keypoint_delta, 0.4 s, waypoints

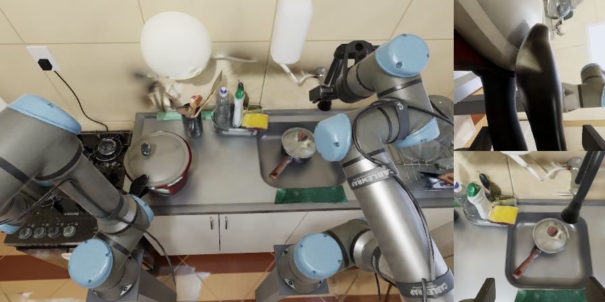R 297 585 547, -4 87 49, 100 1 7, 88. L -311 950 389, 95 30 -6, 29 -94 -19, 87. Camera 1219, 1 84 54, 100 -1 0

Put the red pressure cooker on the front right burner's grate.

L502516503486450479536447518
